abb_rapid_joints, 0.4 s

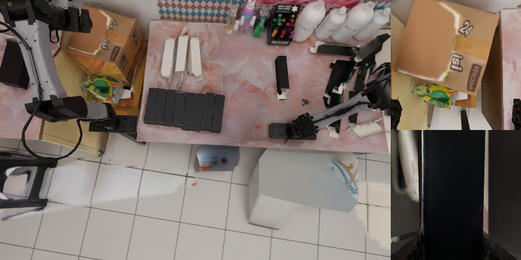R joints -66 117 86 -46 -10 -39, 207 -784 63, 26 -13 -96, -44 -90 0, 40. L joints 12 76 99 -84 5 11, 274 444 329, 50 2 -87, -1 -100 -2, 94. Camera -204 20 987, 19 1 -98, 5 -100 0
T_ROB_R: MoveAbsJ [-65.8,116.7,86.4,-46.5,-10.5,-38.6], vmax, fine, tool0;
T_ROB_R: g_MoveTo 39.8;
T_ROB_L: MoveAbsJ [11.5,75.9,99.5,-83.9,5.2,10.8], vmax, fine, tool0;
T_ROB_L: g_MoveTo 94.0;

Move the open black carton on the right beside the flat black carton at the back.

T_ROB_R: MoveAbsJ [-65.7,118.9,81.0,-35.8,-14.7,-40.6], vmax, fine, tool0;
T_ROB_R: g_MoveTo 38.3;
